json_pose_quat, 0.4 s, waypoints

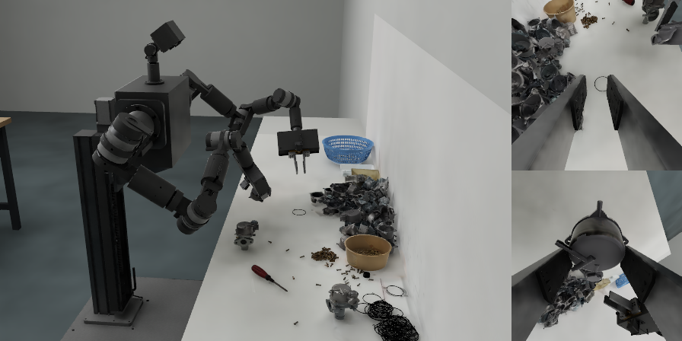R 354 26 117, 20 58 -79, -55 73 40, 54. L 493 173 148, 13 -71 -70, -99 -9 -9, 21. Camera 527 -1775 853, -10 93 -34, 99 10 0
{"right": {"position": [0.354, 0.026, 0.117], "rotation": [0.182, -0.249, 0.913, 0.267], "gripper": 0.054}, "left": {"position": [0.493, 0.173, 0.148], "rotation": [0.231, 0.670, -0.632, 0.313], "gripper": 0.021}}

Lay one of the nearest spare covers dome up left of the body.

{"right": {"position": [0.322, 0.038, 0.076], "rotation": [0.188, -0.383, 0.900, 0.088], "gripper": 0.012}, "left": {"position": [0.523, 0.201, 0.105], "rotation": [0.123, 0.769, -0.608, 0.154]}}
